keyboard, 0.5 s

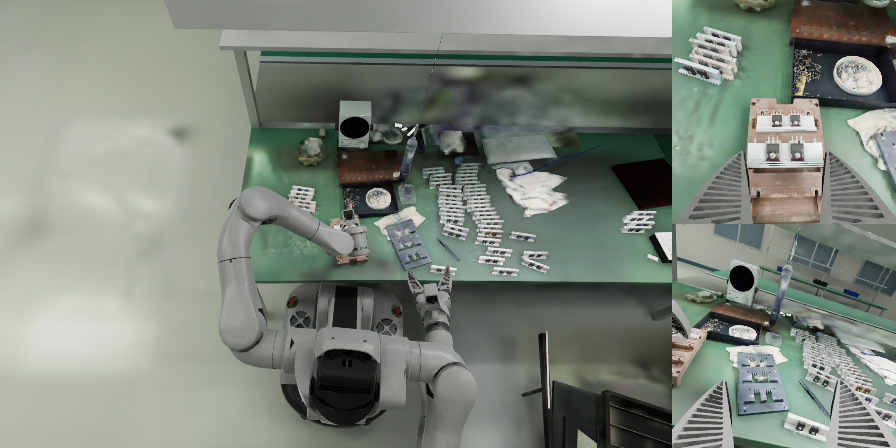R 330 1199 528, 8 37 93, 95 -30 3, 119. L 69 1291 705, -3 86 51, 98 -7 16, 89. Camera 1378, 2 86 51, 100 -2 0

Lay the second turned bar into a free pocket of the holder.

R> x1 L> d7 f9 s1 i1 q1 x4
